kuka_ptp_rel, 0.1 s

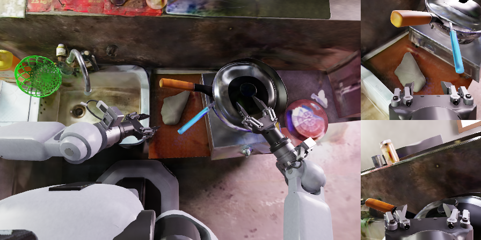R joints -132 36 81 101 78 0 -51, 363 -463 407, 86 47 -19, 40 -87 -30, 76. L joints 11 -61 49 -129 -107 37 -64, 308 -146 322, 31 -58 -75, -73 -65 20, 57. Camera 151 -194 1113, 20 -6 -98, -2 -100 6

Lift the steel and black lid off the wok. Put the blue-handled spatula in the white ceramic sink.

R: PTP_REL {A1 -0.13, A2 -0.65, A3 0.75, A4 -1.06, A5 -2.08, A6 1.02, A7 -0.81}
R: GRIP(80.7)
L: PTP_REL {A1 -0.98, A2 -2.28, A3 0.54, A4 1.27, A5 -1.20, A6 -0.69, A7 -1.39}
L: GRIP(56.5)
